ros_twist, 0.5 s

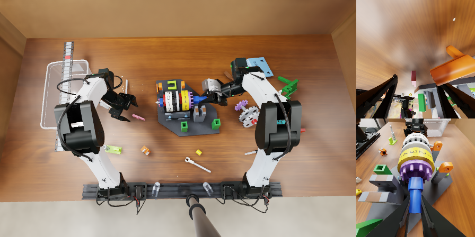R 368 -89 101, -6 80 -60, 100 7 -1, 20. L 335 231 29, -14 -39 -91, 91 -42 3, 75. Camera 29 18 894, 30 0 -95, -1 -100 -1

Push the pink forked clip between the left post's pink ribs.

right_twist: {linear: {x: 0.000, y: 0.000, z: 0.000}, angular: {x: 0.00, y: 0.00, z: 0.00}}
right_gripper: {position: 0.016}
left_twist: {linear: {x: -0.006, y: -0.005, z: -0.009}, angular: {x: 0.00, y: 0.01, z: 0.00}}
left_gripper: {position: 0.062}
